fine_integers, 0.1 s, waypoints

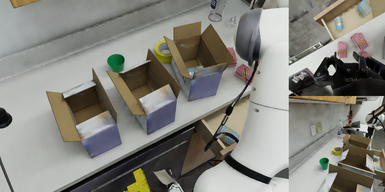R 587 -400 284, -1 1 -100, 17 99 1, 69. Camera -76 219 1060, 59 -7 -81, -17 -98 -4
58660,-39993,28396,-2676,-31219,-94,6934

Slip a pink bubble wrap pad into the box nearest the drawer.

59036,-40318,27889,-2769,-31304,-17,6923
